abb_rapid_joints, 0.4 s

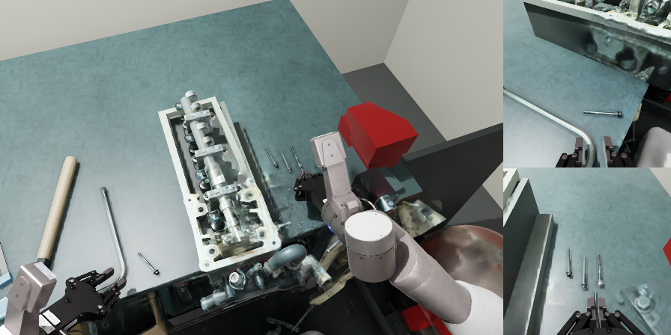R joints 4 31 -27 -132 65 48 -67, 446 -183 37, 83 -3 -56, -4 -100 0, 4. L joints 33 57 -22 -120 -37 22 -47, 369 227 33, 48 -72 -50, -83 -55 0, 25. Camera 124 53 689, 50 -18 -85, -35 -94 0
T_ROB_R: MoveAbsJ [4.2,31.2,-26.5,-132.1,65.2,48.1,-67.3], vmax, fine, tool0;
T_ROB_R: g_MoveTo 3.9;
T_ROB_L: MoveAbsJ [33.2,57.3,-22.4,-120.0,-36.9,22.0,-46.9], vmax, fine, tool0;
T_ROB_L: g_MoveTo 24.8;

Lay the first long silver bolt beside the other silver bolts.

T_ROB_R: MoveAbsJ [1.6,30.8,-26.9,-130.4,60.0,46.3,-63.0], vmax, fine, tool0;
T_ROB_R: g_MoveTo 0.0;
T_ROB_L: MoveAbsJ [29.0,58.5,-15.6,-117.0,-36.1,19.6,-45.5], vmax, fine, tool0;
T_ROB_L: g_MoveTo 23.8;
